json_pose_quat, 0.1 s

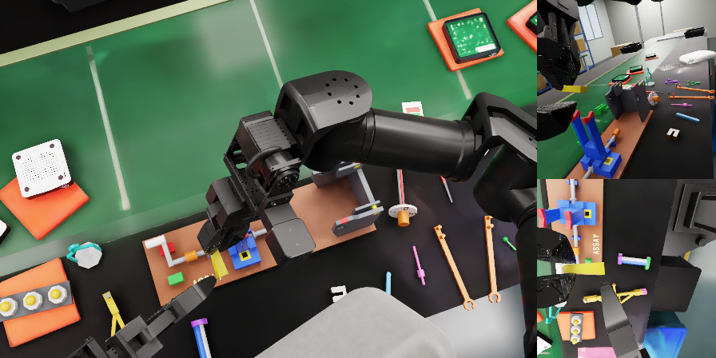R 327 66 259, -21 42 -88, -6 90 44, 11. L 277 97 261, 38 -83 -40, 3 44 -90, 30. Camera 153 38 1142, 28 -9 -96, -32 -95 0
{"right": {"position": [0.327, 0.066, 0.259], "rotation": [0.097, 0.054, -0.969, -0.221], "gripper": 0.011}, "left": {"position": [0.277, 0.097, 0.261], "rotation": [0.176, -0.089, 0.831, -0.521], "gripper": 0.030}}

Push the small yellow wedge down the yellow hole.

{"right": {"rotation": [0.097, 0.053, -0.969, -0.221], "gripper": 0.000}, "left": {"position": [0.279, 0.093, 0.260], "rotation": [0.175, -0.088, 0.831, -0.520], "gripper": 0.026}}
